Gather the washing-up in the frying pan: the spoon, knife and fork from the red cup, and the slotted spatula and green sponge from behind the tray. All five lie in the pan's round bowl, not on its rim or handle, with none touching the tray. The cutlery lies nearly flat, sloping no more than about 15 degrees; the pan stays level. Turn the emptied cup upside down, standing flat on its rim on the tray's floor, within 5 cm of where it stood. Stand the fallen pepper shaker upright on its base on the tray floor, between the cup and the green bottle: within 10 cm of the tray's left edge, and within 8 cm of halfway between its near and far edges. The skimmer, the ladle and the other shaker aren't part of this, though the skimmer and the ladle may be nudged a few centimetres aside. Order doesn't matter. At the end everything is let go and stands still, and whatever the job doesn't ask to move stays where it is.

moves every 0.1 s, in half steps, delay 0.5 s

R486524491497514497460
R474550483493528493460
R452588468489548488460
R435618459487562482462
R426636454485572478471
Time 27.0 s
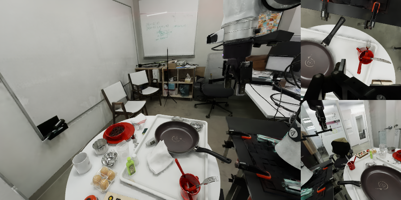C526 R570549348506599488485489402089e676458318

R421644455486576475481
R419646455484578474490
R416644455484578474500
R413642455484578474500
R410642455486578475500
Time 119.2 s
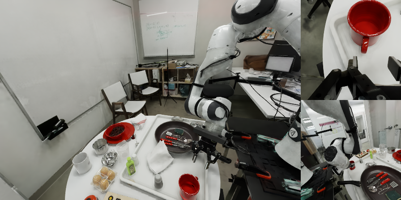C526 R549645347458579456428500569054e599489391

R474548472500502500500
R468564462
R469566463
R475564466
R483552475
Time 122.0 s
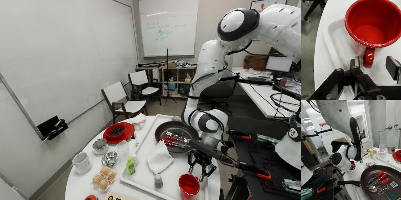C526 R542657340457579456429500570048e587501390

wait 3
R499496501500502500460
R499494501500502500460
R499492501500502500460
R500492500500500500465
R500492500500500500474
R500492497500500500483
R500492497499500501488
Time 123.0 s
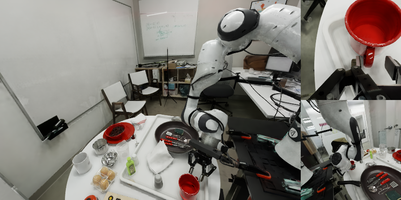C526 R542657340457579457429500571036e587501390

R500492497499500501488
R500492497499500501488
R500492497
R500494497
R500494497
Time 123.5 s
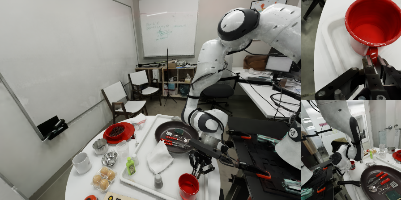C526 R542657340457579457430500571013e587501390

hold
hold
hold
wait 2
R496496501500490500490
R491490505500482500490
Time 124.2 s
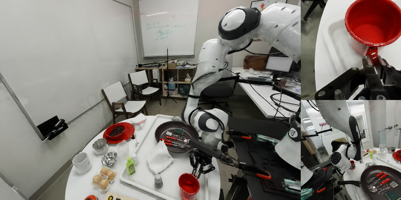C526 R542656340457579457430500571013e588500390

R490488509499470499490
R485490513500472497490
R482494516500468497490
R485498508499472496490
R487498506499460493490e454464444
R484492509502450490490e430446412
R487480506510454478490
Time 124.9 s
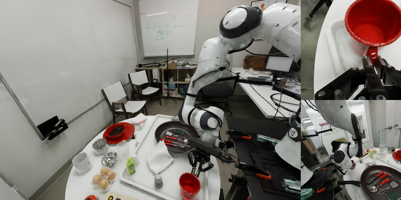C526 R540653342463579451419499559013e589499390

R483468505516464467490
R483456499528480453490
R486450497535492446490
R489450494545500445490
R493450493551502446490
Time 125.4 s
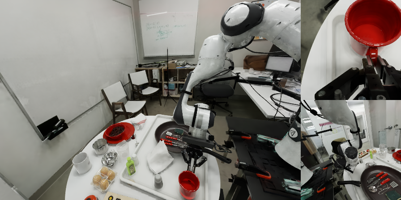C526 R538653345478580444407500537013e586495383

R498454491555502447490
R499458496558500450490
R494466497561500458490
R489472499565500462490
R486478499569500469490
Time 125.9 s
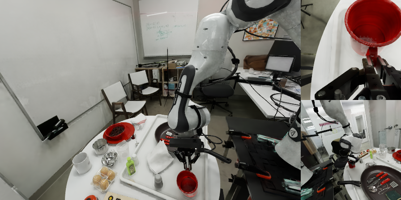C526 R534646344509592463408521532013e573482353

R483484499572500475490
R482496498577500481490
R480504499579500485490
R479512498581500491490
R476518497582502495490
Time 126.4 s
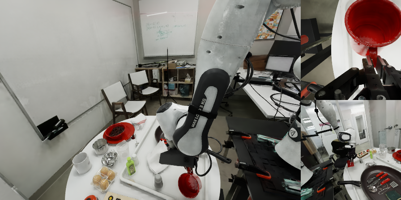C526 R535638339536593503415531543013e572479318

R472524502574500498490
R469528504565500500490
R467528511548498502490
R467524517534498502490
R467516520521498500490
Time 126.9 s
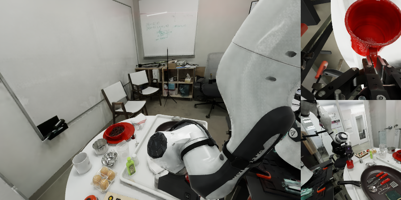C526 R537637335544581538419518555013e574486295

R469510517514498501490
R472508514508498500490
R475508512508498500490
R477508510507496499490
R478506509507496499490
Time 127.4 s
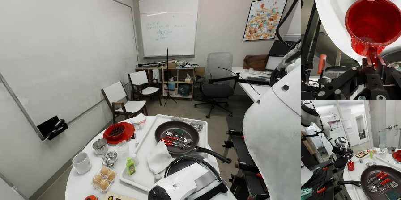C526 R536642333544569558419503559013e576499281

R478506509506496500490
R478506509506496500490
R481506509506496500490
R484506506
R487506504
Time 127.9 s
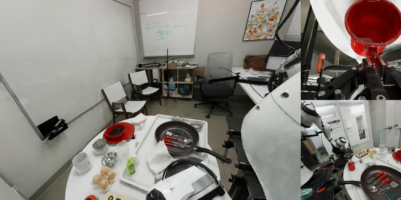C526 R535642334544568558420502559013e575501280

R489506502
R489506502
R489506502
R490506501
R490504501501498501522
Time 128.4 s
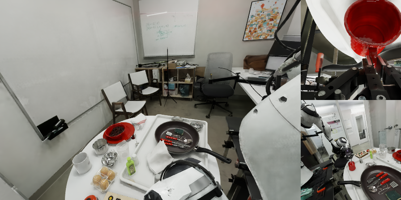C526 R534642335545567559419501559013e575502280

R490504501501498501522
R490504501501498501522
R494502500501498501513
hold
R500496497
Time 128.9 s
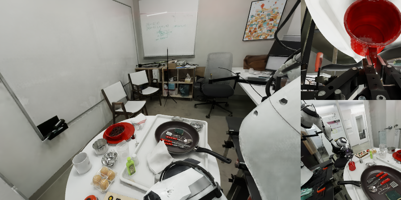C526 R534642335545567560419501559013e575503280

R502494496
R503496497
R504496499
R504498499
R504498499
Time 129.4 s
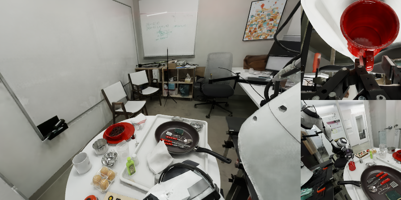C526 R532643335543566561418500558035e575504279

R504498499
R504498499
R504498499
R503498497
R503498497
R502498496
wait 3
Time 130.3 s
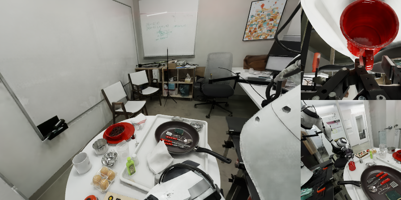C526 R533643335543566561418500558035e575504279

R501502499484502504500
R501504499470502506500
R504502502447504510500
R506498500429506514500
R510494499418508517500
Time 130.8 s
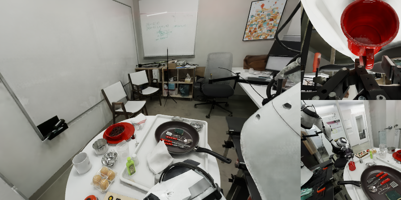C526 R533643335543566561419500558035e575502280

R509486498414510521500
R507482493415510529500
R505482490418510534500
R505482490422510539500
R505484493426510543500
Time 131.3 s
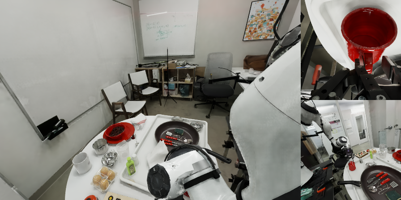C526 R532645336538584539420508559035e573494291

R503488494437508541500
R500490497452504536500
R499496496456504538500
R495498488466502531500
R495504486463504534500
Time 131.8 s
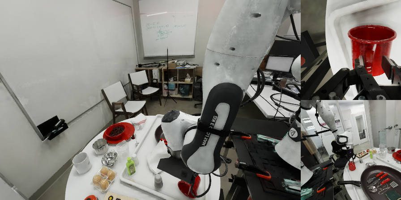C526 R533644335515598484422522559035e571479329

R491508484470502530500
R488514484460504539500
R487518485455506546500
R481516485461506543500
R475514490456510553500
